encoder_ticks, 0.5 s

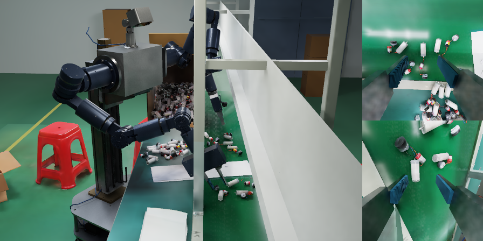R joints 146 -107 67 53 11 -81 96, 608 -189 63, 42 26 -87, 81 34 49, 51. L joints -60 100 -135 120 -123 -42 55, 357 302 140, 29 18 -94, 56 -83 1, 50. Camera 1254 -1414 842, -53 78 -34, 83 56 0
3714,835,2813,2653,2177,1130,3143,51,1369,3181,509,3417,653,1574,2675,50

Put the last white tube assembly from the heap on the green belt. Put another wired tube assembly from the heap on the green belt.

3717,836,2815,2656,2181,1124,3142,50,1356,3182,494,3424,641,1569,2672,49
